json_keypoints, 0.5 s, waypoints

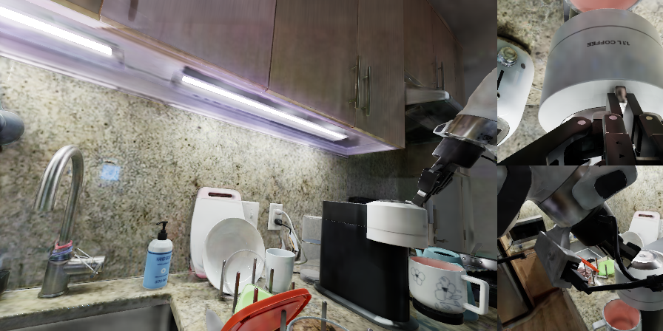R 509 -222 317, 50 -13 -86, 25 97 0, 9. Camera 491 465 287, 67 -73 14, -74 -66 10
{"arm": {"points": [449.2, -206.5, 419.6, 505.6, -235.9, 316.9, 513.0, -208.1, 317.0]}}

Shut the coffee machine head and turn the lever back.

{"arm": {"points": [462.7, -180.5, 407.1, 509.5, -219.3, 303.2, 519.4, -201.9, 303.1]}}
